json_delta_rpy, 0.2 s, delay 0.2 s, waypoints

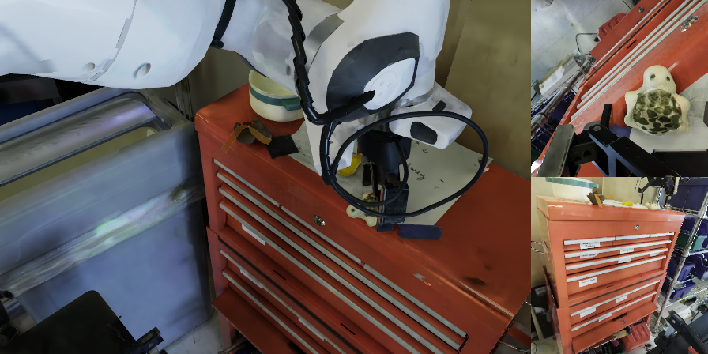R 669 -17 14, 4 -5 -100, 60 80 -2, 83. Camera 241 -267 532, 47 54 -70, 75 -66 0

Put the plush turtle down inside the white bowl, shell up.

{"arm": {"position": {"x": -2.9, "y": 2.0, "z": -1.1}, "rotation": {"roll": 0.5, "pitch": -0.7, "yaw": 0.2}, "grip": 0.52}}
